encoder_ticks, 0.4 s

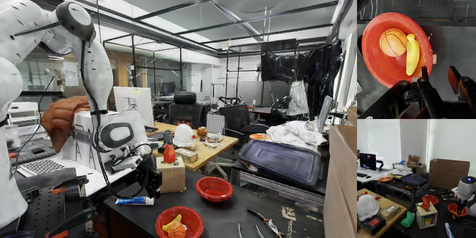R joints 48 46 -31 -144 19 184 -14, 437 -12 121, 12 -36 -92, -32 87 -38, 33. Camera 173 -567 551, 56 81 -20, 82 -57 -1
2596,2575,1701,413,2260,4139,1890,33

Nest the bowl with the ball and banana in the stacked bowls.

2486,2706,1770,512,2254,4207,1883,33
